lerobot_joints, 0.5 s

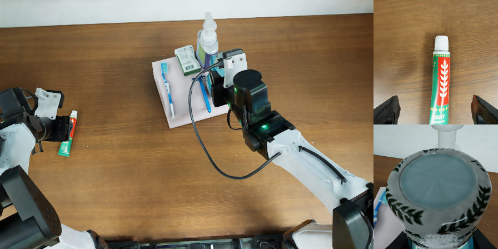R joints 25 86 51 10 8 5, 429 -78 206, 88 26 -41, 27 -96 -1, 41. L joints 24 98 60 -29 13 31, 357 373 71, 43 -5 -90, -13 -99 -1, 60. Camera 22 29 899, 36 -2 -93, -5 -100 0
{"right_j1.pos": 24.6, "right_j2.pos": 86.3, "right_j3.pos": 51.2, "right_j4.pos": 10.1, "right_j5.pos": 7.6, "right_j6.pos": 4.7, "right_grip.pos": 40, "left_j1.pos": 24.3, "left_j2.pos": 97.8, "left_j3.pos": 59.6, "left_j4.pos": -29.4, "left_j5.pos": 12.6, "left_j6.pos": 31.3, "left_grip.pos": 59}

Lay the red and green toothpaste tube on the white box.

{"right_j1.pos": 24.2, "right_j2.pos": 86.7, "right_j3.pos": 49.1, "right_j4.pos": 10.1, "right_j5.pos": 8.9, "right_j6.pos": 4.8, "right_grip.pos": 0, "left_j1.pos": 23.5, "left_j2.pos": 106.1, "left_j3.pos": 56.6, "left_j4.pos": -20.2, "left_j5.pos": 12.8, "left_j6.pos": 31.5, "left_grip.pos": 60}
